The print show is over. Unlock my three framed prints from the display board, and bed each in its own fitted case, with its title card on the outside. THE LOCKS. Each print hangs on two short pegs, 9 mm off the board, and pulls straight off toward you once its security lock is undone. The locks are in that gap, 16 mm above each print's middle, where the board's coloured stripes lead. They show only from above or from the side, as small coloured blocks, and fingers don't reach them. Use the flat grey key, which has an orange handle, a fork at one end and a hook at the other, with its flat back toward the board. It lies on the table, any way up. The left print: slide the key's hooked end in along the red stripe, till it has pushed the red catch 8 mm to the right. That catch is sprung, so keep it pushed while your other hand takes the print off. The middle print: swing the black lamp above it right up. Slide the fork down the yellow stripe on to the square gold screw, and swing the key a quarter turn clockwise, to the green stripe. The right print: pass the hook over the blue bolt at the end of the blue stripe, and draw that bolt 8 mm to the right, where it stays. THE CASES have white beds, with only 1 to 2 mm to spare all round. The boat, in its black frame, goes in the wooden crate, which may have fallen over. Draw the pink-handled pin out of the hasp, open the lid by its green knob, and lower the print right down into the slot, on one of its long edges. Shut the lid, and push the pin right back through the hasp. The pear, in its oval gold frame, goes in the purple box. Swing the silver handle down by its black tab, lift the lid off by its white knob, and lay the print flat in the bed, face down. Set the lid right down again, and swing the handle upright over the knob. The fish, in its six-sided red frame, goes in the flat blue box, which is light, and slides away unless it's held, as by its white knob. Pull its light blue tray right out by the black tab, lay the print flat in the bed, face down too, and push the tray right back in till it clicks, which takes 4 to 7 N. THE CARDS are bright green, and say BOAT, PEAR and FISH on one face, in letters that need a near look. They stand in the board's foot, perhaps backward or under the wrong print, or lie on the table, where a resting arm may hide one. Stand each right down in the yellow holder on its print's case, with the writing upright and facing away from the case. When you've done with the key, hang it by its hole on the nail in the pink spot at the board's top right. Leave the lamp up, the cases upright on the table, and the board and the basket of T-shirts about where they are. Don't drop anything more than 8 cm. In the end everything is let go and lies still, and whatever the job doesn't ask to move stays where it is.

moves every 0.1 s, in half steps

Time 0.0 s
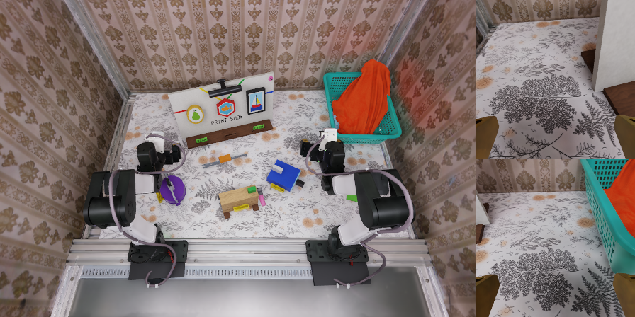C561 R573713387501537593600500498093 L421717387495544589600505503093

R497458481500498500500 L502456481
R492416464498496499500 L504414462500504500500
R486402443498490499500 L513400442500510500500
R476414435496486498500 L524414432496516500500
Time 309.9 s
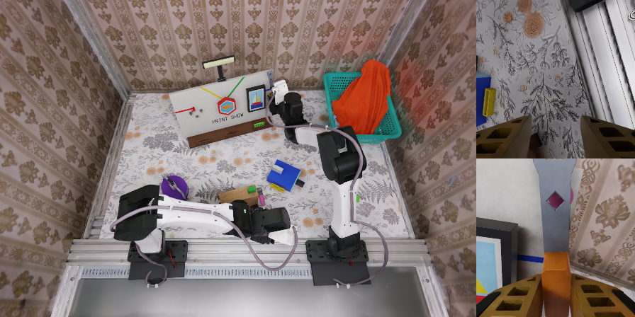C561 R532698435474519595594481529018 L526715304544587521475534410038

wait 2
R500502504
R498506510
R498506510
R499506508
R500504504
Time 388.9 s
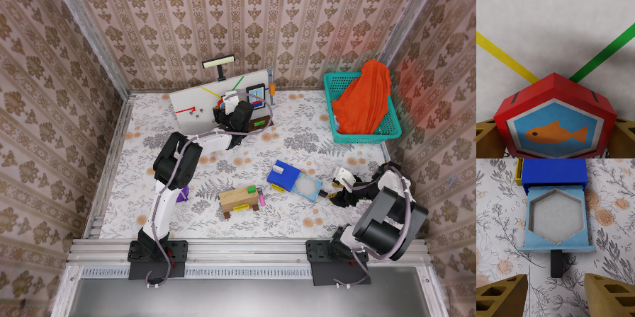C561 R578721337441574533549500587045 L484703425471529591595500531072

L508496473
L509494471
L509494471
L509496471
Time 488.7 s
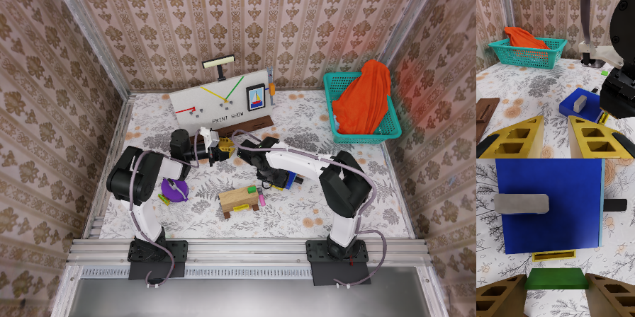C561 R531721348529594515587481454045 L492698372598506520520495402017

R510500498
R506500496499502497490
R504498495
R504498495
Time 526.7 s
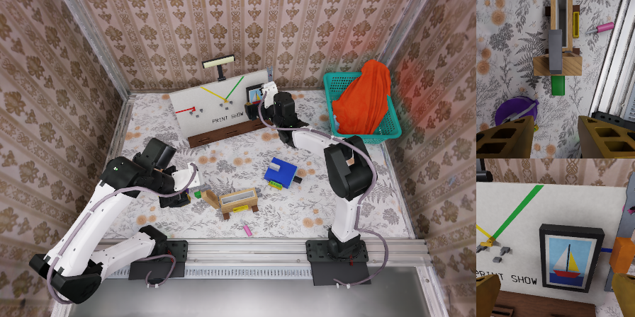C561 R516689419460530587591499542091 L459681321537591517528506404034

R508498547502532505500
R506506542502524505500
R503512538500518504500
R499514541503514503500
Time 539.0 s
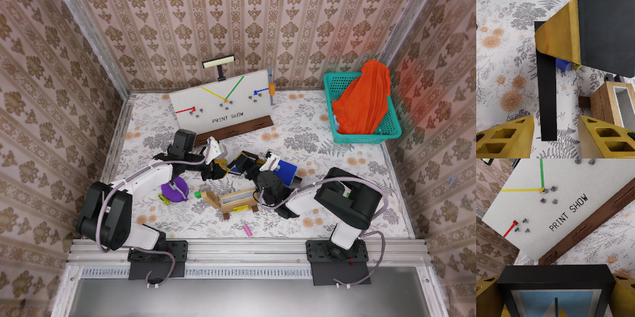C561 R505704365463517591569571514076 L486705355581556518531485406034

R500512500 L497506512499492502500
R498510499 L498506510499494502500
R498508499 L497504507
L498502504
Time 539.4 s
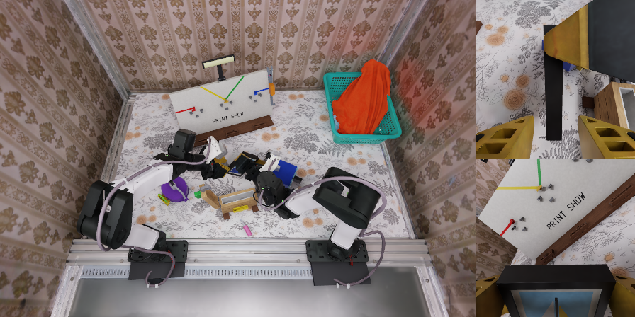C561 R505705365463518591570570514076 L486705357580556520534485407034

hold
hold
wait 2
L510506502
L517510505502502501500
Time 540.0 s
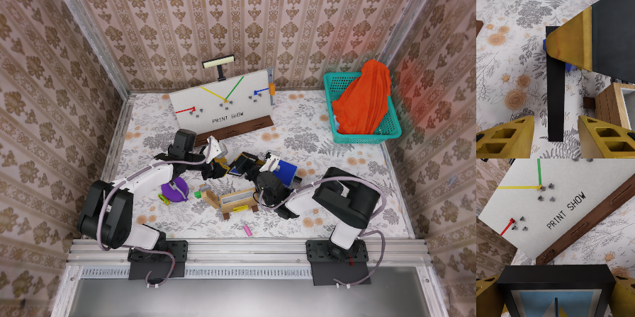C561 R505705365463518591570570514076 L487706357580557520534485407034

L519514506
L519510506
L516506509
L516504507
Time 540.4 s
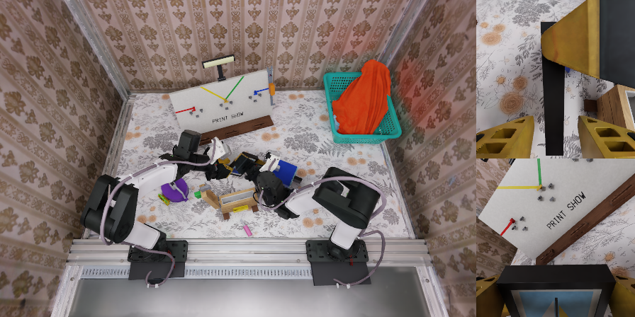C561 R505705365463518591570570514076 L489708357580557519533485407034

L515504506
L516506507
L515504506
L508504506
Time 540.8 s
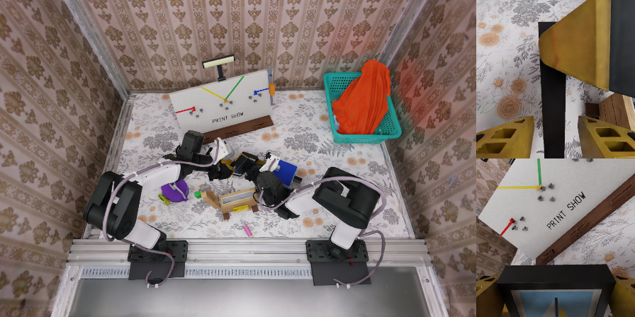C561 R505705365463518591570570514076 L491710358580557519533486407034

L505498504
L503496503
L501498503
hold
hold
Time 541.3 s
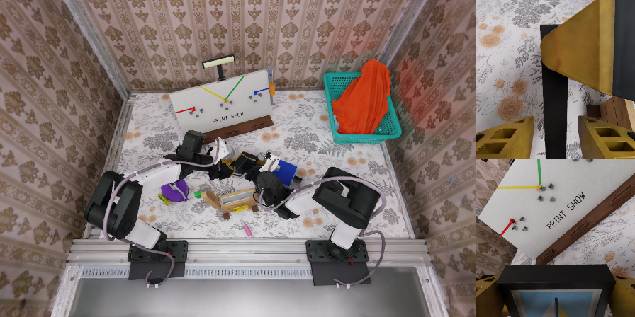C561 R505705365463518591570570514076 L492710358580557520533486407034

L502498501500500500475
L502500501500500500475
L502500501500500500487
L502500501500500500494
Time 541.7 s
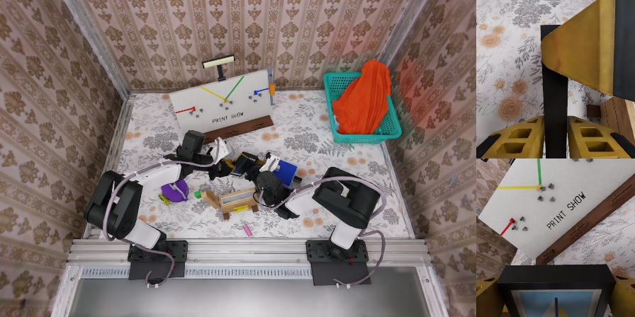C561 R505705365463518591570570514076 L492710358580557520533486407016

L502498501500500500494
L502500501500500500494
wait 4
R500500500500498500516
R501498498500498500516
R501498498500498500512
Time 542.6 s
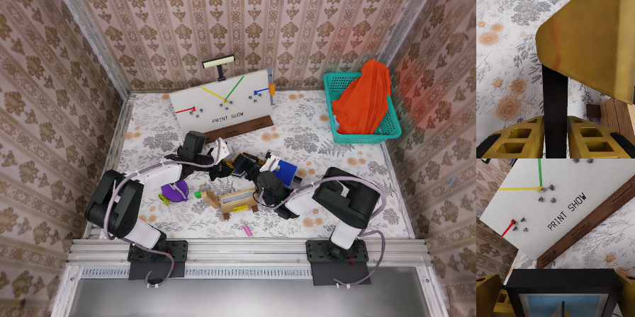C561 R505705365463518591569571514090 L492711358579558520534485407016

R502502496 L499492502
R514498469 L499490502
R526492441 L499490502
R533486431 L499492502
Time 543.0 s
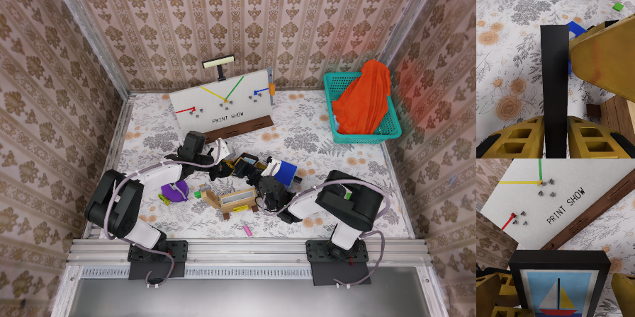C561 R506705359461518590569570516090 L492711358579558520534485407016

R538480429494502493500 L498482510500502511490
R546494431488502482500 L499472517499504522490
R547514438484502473500 L500470520499506528490
R553532434480500465500 L496482505494506534490
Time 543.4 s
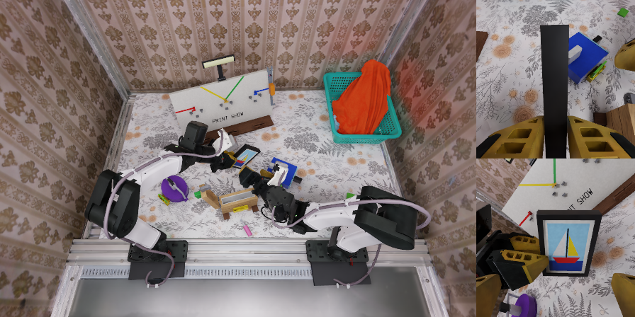C561 R509697348457518589568571518090 L494702363577560522534491407016

R558548429477500457500 L489504484485508544490
R556552433477500457500 L485516476483506543490
R560550433478500455500 L483512469482506545490
R566554431480500452500 L480508461483506547490
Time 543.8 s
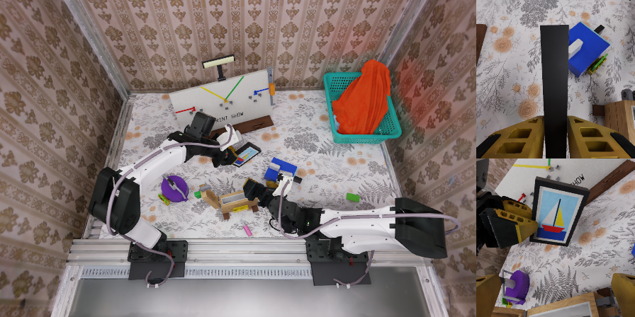C561 R513699336456530584575564517090 L494699363566572519534493406016

R563544436483502455500 L482508461485506544490
R563532436484502458500 L481504454485506544490
R566522435484504458500 L475504447483504547490
R565516443487504461500 L477504448484504546490
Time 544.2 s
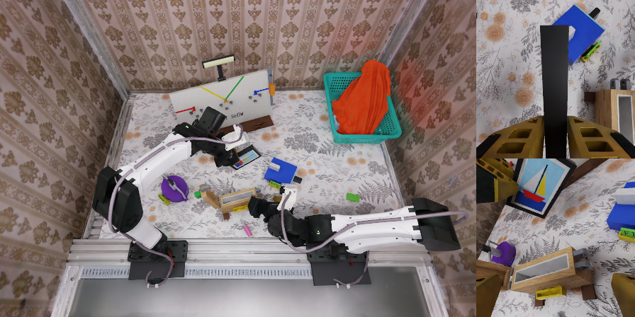C561 R517702323455544578582554517090 L495695359554583515532496405016

R559512469491508470500 L475498438483504549490
R555512498498512475500 L472494426483504554490
R546506510502512481500 L469492412481502557490
R533496510504510486500 L466490400482500560490
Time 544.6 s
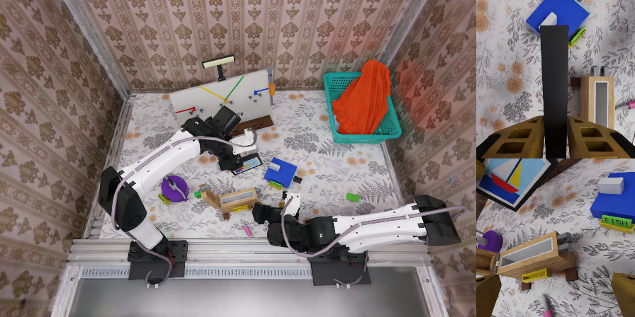C561 R521705320460550577587548514090 L498690350539591511528499404016

R526492510504508491500 L458500418484498552490
R523490508505508493500 L453502418484496552490
R521492507505506493500 L451502417484494550490
R517496505503504493500 L457496413487496549490
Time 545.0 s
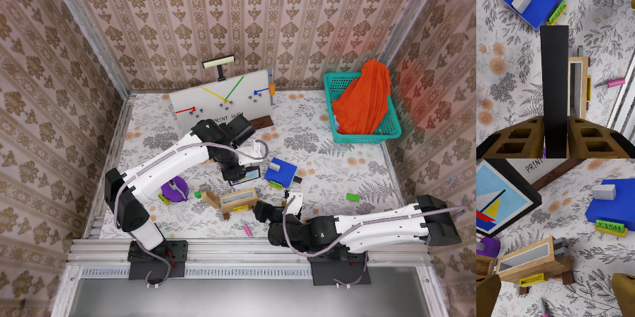C561 R523703321463549579587547512090 L497687338524597507527500404016

R512502503501502492500 L462498428488496541490
R506502501501500494500 L457510459490494533490
R504504500 L455522482492492527490
L461538489495494522490
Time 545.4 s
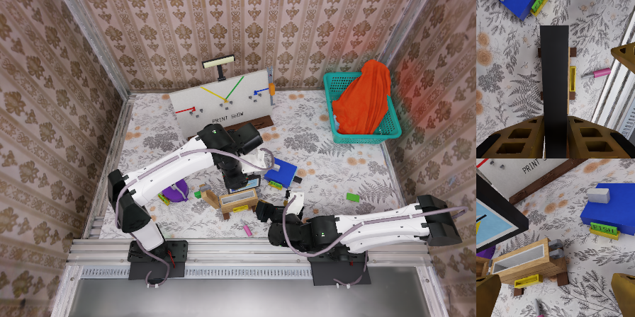C561 R524703321465550579589544511090 L497686332517598504527499404016

L465548491495496522490
L466552492496498520490
L475534498499498513490
L482528501500498509490
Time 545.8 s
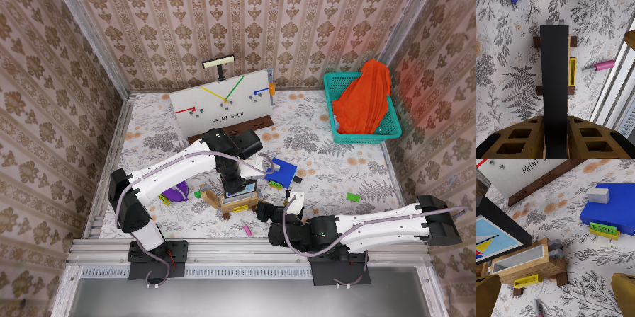C561 R524703321465550579589544511090 L495692331512599501528498404016

L482526501500498509490
L480526500500498509490
L478526499500498509490
L478526499500498509490
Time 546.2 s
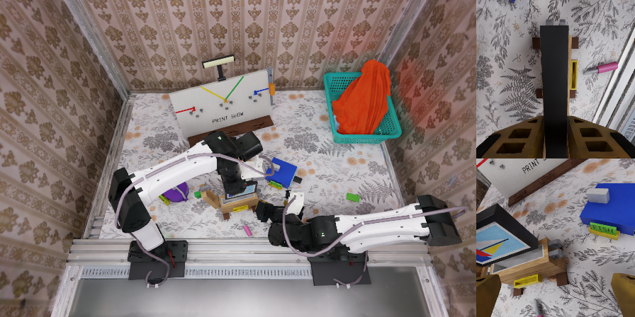C561 R524703321465550579589544511090 L495695331512599501528498404016

L479522497500498509490
L479516497500498509490
L478510499500498509490
L477508498500498509490
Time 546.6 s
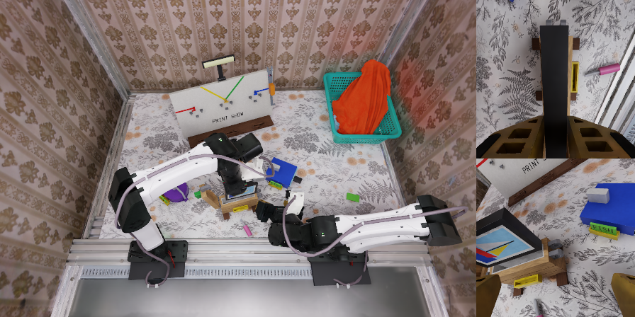C561 R524703321465550579589544511090 L496697331512599502528498404016

L477508497500498509490
L476508496500500511490
L476506496500498511490
L477504497500500509490
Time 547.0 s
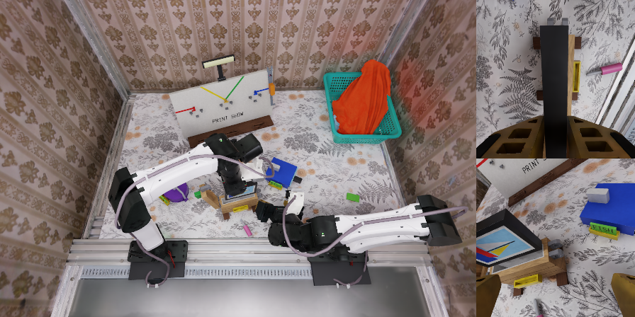C561 R524703321465550579589544511090 L495697331511599502528499404016

L482502496499500506490
L485500495
L489496495
L492496494
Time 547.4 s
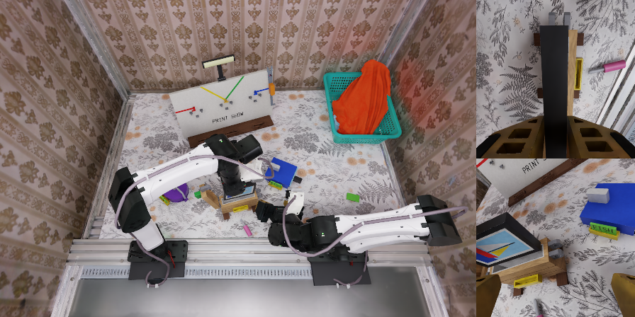C561 R524703321465550579589544511090 L494698331509600503528500404016

L492496494
L493496495499500502504
L497498497
L499500497499500502490
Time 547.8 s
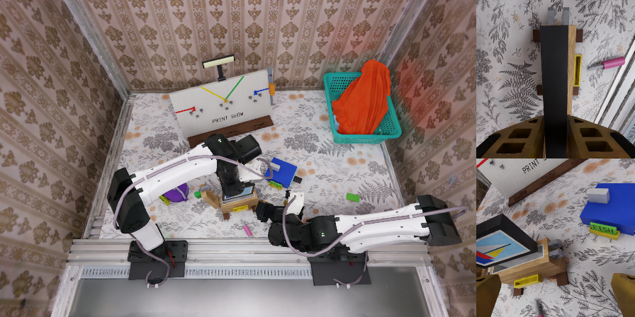C561 R524703321465550579589544511090 L493697331508600502528500404016

hold
hold
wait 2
L503478499500502500490
L502456496500504500490
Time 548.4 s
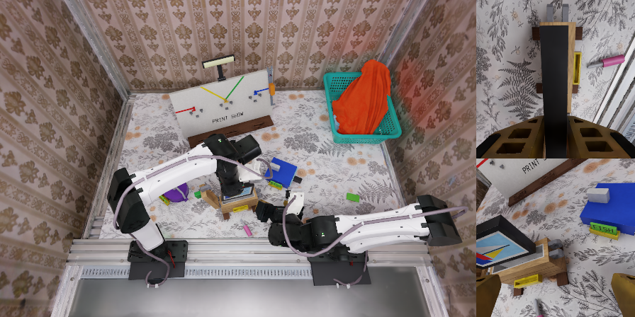C561 R524704321465550579589544511090 L492696330508600502528499404016

L503466499
L504488500
L499514497
L499516497
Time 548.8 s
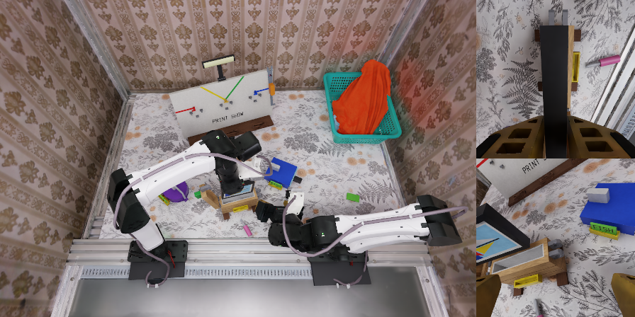C561 R524704321465550579589544511090 L493694331508600502528500404016

L501520498
L504520500
L508520501
L511518505504502495490
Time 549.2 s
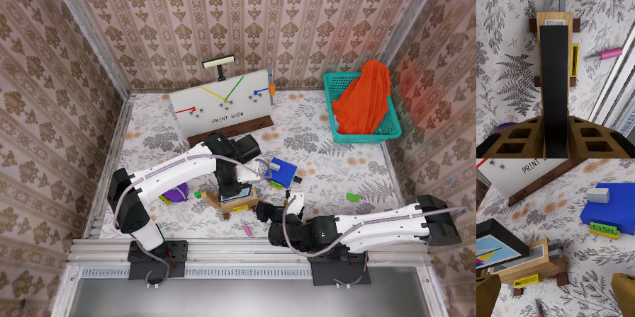C561 R524704321465550579589544511090 L491697329505600500528498404016

L516512507505502493490
L517506510505502493490
L518500508506504492490
L518500508505504493490
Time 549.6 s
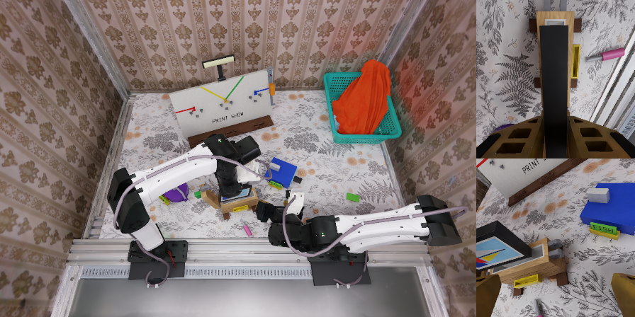C561 R524704321465550579589544511090 L491698329505600500528499404016

L516500507503504493490
L516500507503502493490
L515500506503502493490
L511500505502502495490
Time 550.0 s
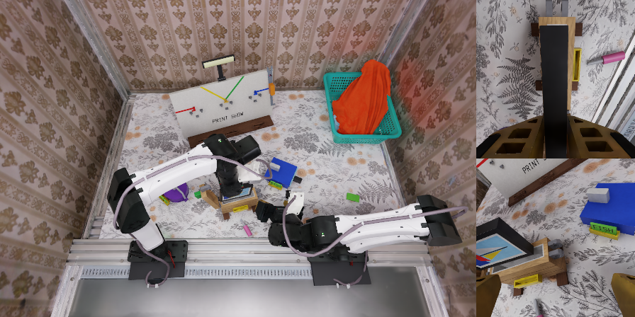C561 R524704321465550579589544511090 L492697330507600501528499404016

L506502501
hold
hold
hold
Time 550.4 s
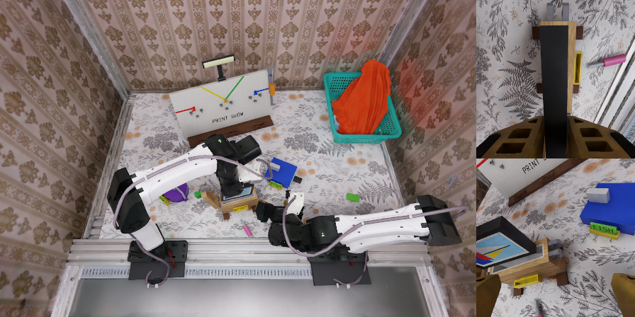C561 R524704321465550579589544511090 L492698330507600502527500404016

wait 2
L502476496
L504454495499500497490
L505462498
L499480497
L491506491496500505490
